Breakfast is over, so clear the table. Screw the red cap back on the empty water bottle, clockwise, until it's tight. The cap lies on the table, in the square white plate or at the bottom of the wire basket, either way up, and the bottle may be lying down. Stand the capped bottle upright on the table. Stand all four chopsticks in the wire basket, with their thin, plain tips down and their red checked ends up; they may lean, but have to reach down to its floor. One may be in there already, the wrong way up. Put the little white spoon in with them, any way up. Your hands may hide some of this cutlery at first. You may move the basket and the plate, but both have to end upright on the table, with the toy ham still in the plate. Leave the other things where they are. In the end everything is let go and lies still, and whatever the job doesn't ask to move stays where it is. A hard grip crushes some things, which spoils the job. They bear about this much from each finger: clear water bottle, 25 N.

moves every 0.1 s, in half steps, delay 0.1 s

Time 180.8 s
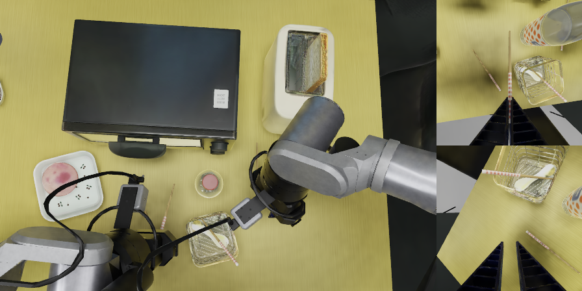C581 R534685242492590458440529574021e583586239 L479673231520597513598479500005e401598225

R500514504508480507500 L512478507496494498496
R498514504508480507500 L512480505496494498496
R502520506510472507500 L512476501492492499496
R500516502506480504500 L512478503494494500496
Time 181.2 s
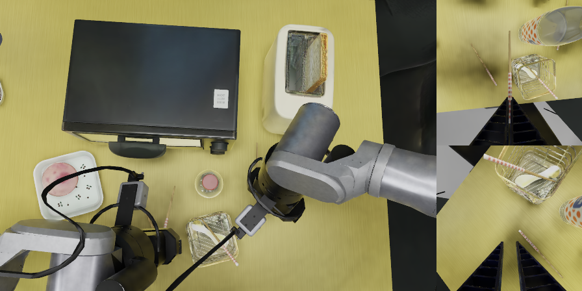C581 R534688244494593463426521564021e583586239 L482669231520598508598479507005e402596227

R500518500506480506500 L512478503494494500496e510502507
R500522506507474509500 L514476499492492499496e511502509
R500518502506478506500 L514480501494492498496
R500520504506478506500 L512480501494494498496
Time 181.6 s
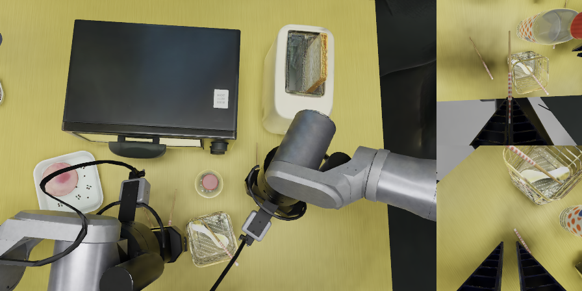C581 R534692246495594467415514551021e583588239 L484665230520598504597479513005e405596229

R500524506508474507500e506524496 L514476497492494499496
R500522504506480504500e506524494 L514478499494494500496
R496520502504480506500 L514480499494494498496
R498524506505476508500 L514478495492494497496
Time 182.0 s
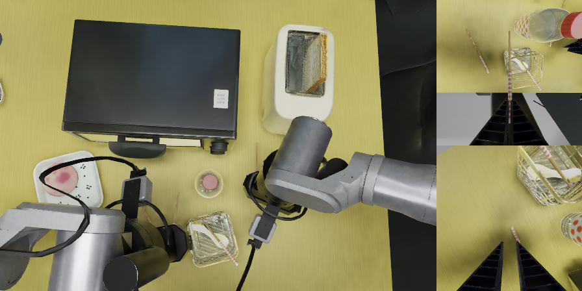C581 R534697247497596471407508537021e584591238 L486661229521598499596480519005e407594231

R498524506506478506500 L516478495494494498496
R500514502502488502500 L510486499
R498512502502490504500 L508490499498498500496
R500518504504486504500 L510488495496496500496
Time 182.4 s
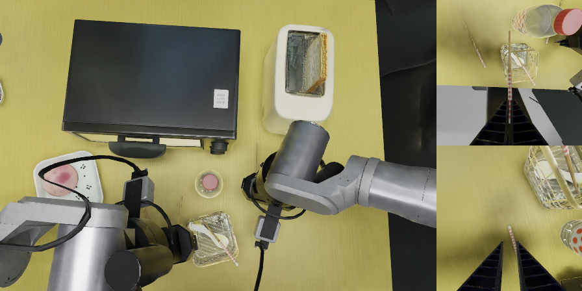C581 R534701248496596473403503524021e584594238 L489658228522597496595479523005e408593232

R502520502504486504500 L512484495496496500496
R500516502504488504500 L510486497496496500496
R500514502502490502500 L510488499496496498496
R500510502500492502500 L506492498
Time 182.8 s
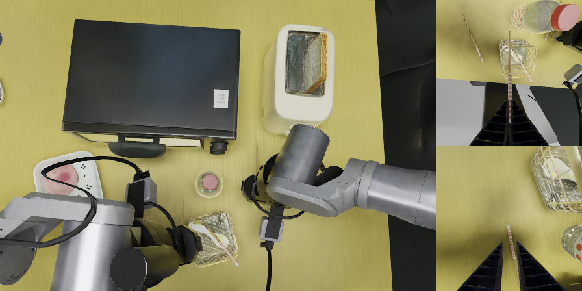C581 R534705249496597476401500515021e584596238 L491655227522597493594480527005e410593233

R500510502502494502500e504516496 L506494498
R500510500502496502500 L506494498498500500496
R498508498500494502500 L506492498
R496508502502494502500 L504492500498498500496
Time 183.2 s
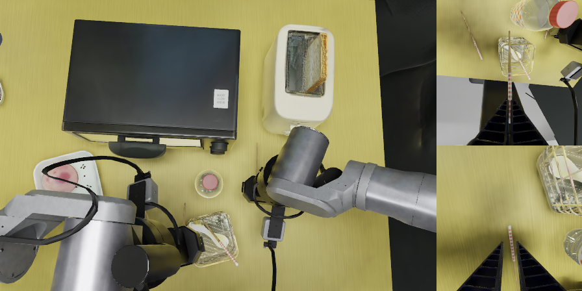C581 R535707249496597476401498510021e585598237 L492654226523597492594480528005e411593233

R496508504 L504494498
R498510500500496502500 L504494498
R500510500500494502500 L506494498500500498496
R500510500500494502500 L506494498498498498496
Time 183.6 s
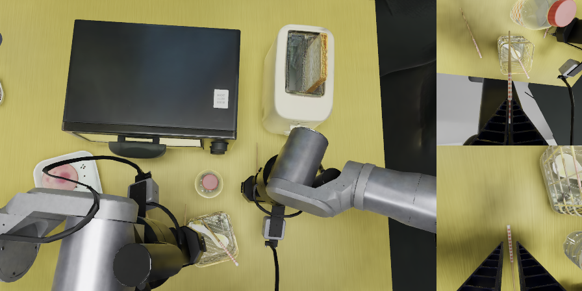C581 R534709250496597477400497506021e584599237 L492653226523597491594481529005e411592234

R498508500502494500500 L506494496
R498508500 L504494496
R498508498500496502500 L504494498498500500496
R500510500500494502500 L506494498
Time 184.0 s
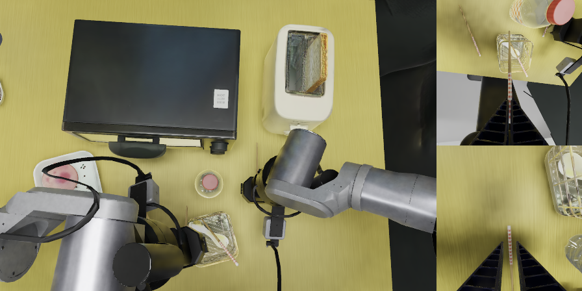C581 R534710250496597478400496503021e584600237 L493653225524597490593481531005e411592234

R500510500500496502500 L506494498500498500496
R498506500 L504494498
hold
hold
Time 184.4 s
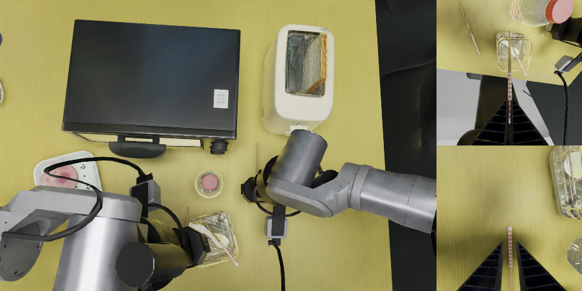C581 R534712250495597478400495500021e584601236 L494652225524597489593481532005e412592235

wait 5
R500504498
R500508494
R503510492
R503508492502502500500
R500510494
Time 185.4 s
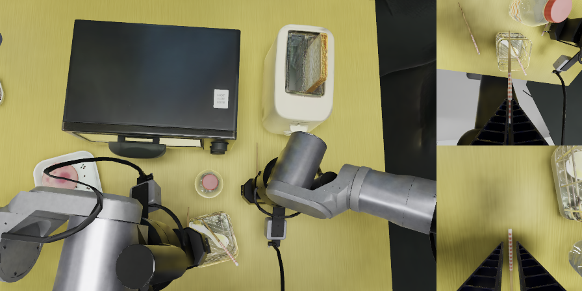C581 R534713249495597478400495501021e584602236 L494652225524597489593481532005e412592235

R500510494
R500512496
R500510498
R502508500
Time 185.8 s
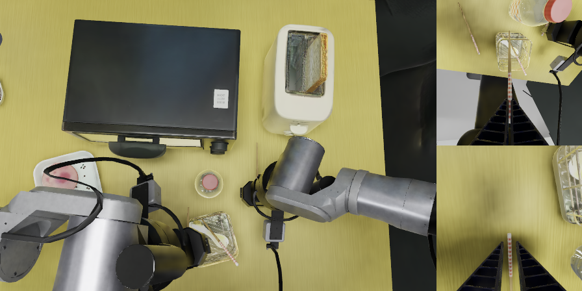C581 R534715248495597478400495501021e584603236 L494652225524597489593481532005e412592235

R502508500
R500500500
hold
R500498500
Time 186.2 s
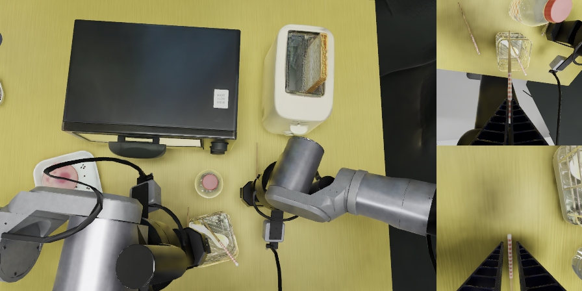C581 R534716248495597478400495502021e584603236 L494652225524597489593481532005e412592235

R502496500
hold
hold
hold
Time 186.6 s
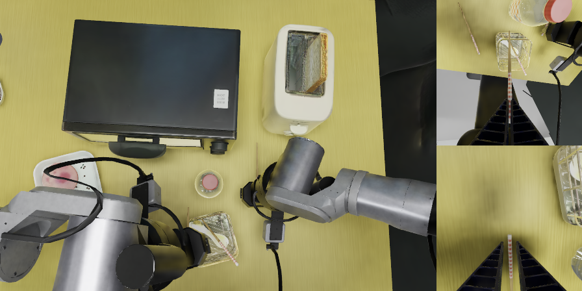C581 R534715248495597478400495501021e584603236 L494652225524597489593481532005e412592235

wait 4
R500500500500500500479
R500500500500500500479
R500500500500500500491
hold
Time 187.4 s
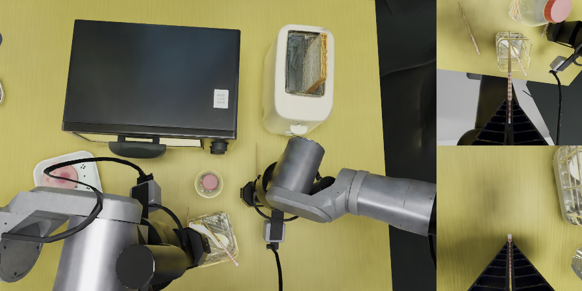C581 R534715248495598478400495501005e584603236 L494652225524597489593481532005e413592235

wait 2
R498490498498502502496 L509500493494498498496
R496478496496504502496 L517498485490496497496
R492470497496504504496 L521498485488494497496
R490468497496504504496 L521498485488494497496
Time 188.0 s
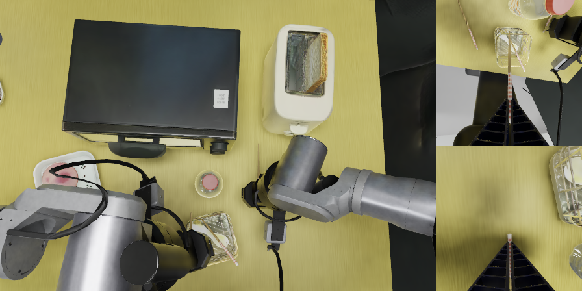C581 R534713247494597477400494503005e585602236 L496651223525596485592481534005e414593235

R494470498496504504496 L521498485490494497496
R492472497496504504496 L517506489490494497496
R492472495494506504496 L515514493490494497496
R490470495492506505496 L512518495490492497496
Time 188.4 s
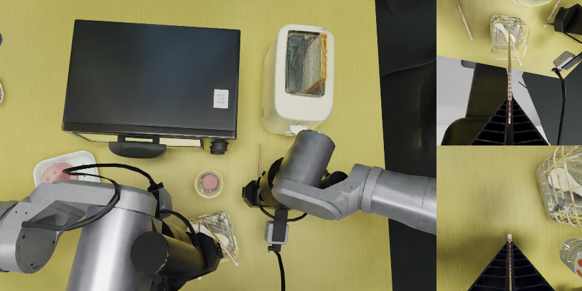C581 R533707246491596473401492507005e587599236 L500651220527594480591482538005e416595236

R492470495494506506496 L512518497490492495496
R494470498494506506496 L512518497490492495496
R492472495494506506496 L512518497492494497496
R492472497494506504496 L508522501494496500496
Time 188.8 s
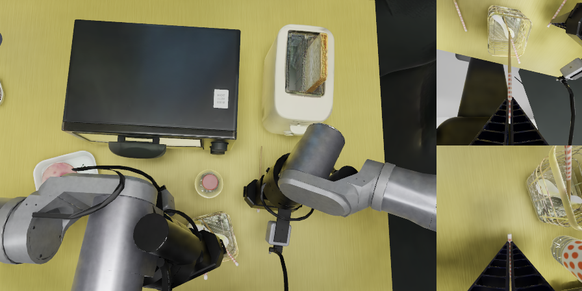C581 R532701245486594468401490512004e589596235 L502655219531592475588482544005e415599235

R492472495494506504496 L504528504
R494470498494506506496 L504530504496498498496
R494470496494506506496 L504530502
R494470498494506506496 L504530502496496500496
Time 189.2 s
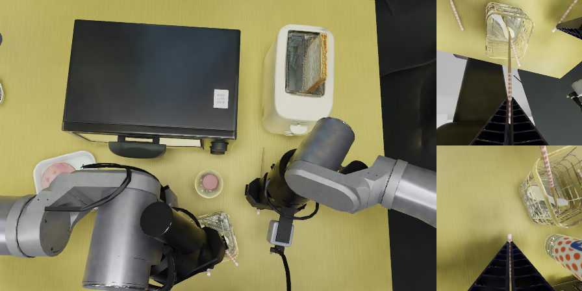C581 R531695244482592464402488517004e591594234 L503660219532591473587483546005e416602235

R492470495494506506496 L504530502
R496482500496504504496 L502520502
R494480498496504504496 L500520502
R494474498494504504496 L502526504
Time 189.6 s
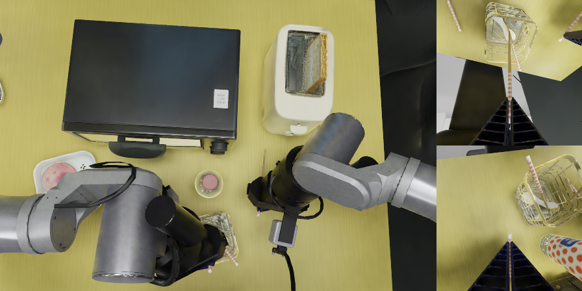C581 R531691243478590461403486521004e593593233 L504664219532590472587483547005e416605234

R494470498494504506496 L500530502
R492472497494506506496 L500528502
R494474498494506504496 L500528502
R494476498496504504496 L502526502e499522490
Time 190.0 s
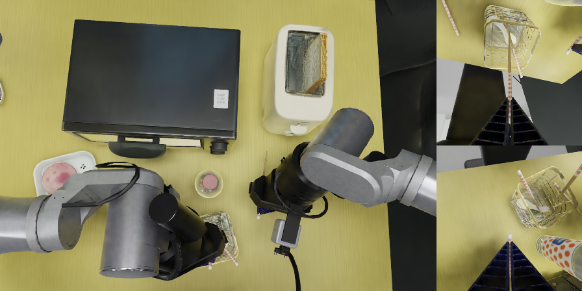C581 R530685242474587457404484525004e595591233 L504670220532590472587483547005e416607233

R494476500496504504496 L502524502
R496484498 L500514502
R494488500498502504496 L498514502
R492488497496504504496 L500516502
